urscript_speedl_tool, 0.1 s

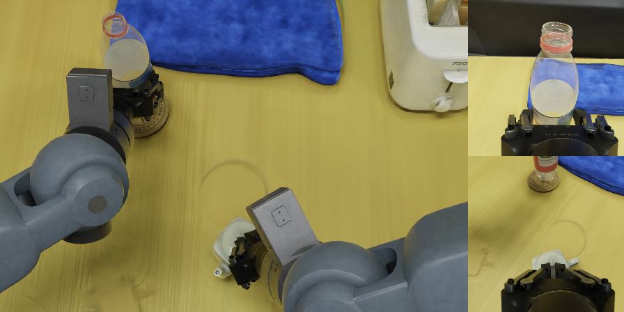R 12 842 252, -26 86 43, 86 0 52, 8. L -142 830 485, 4 62 78, 100 -1 -5, 60. Camera 932, 0 92 40, 100 0 0

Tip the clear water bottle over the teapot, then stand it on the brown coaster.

speedl(in_tool([-0.006, 0.003, 0.009, 0.00, 0.00, 0.00]), a=5) # right
rq_move(255) # right
speedl(in_tool([-0.019, -0.006, 0.015, 0.00, 0.00, 0.00]), a=5) # left
rq_move(133) # left
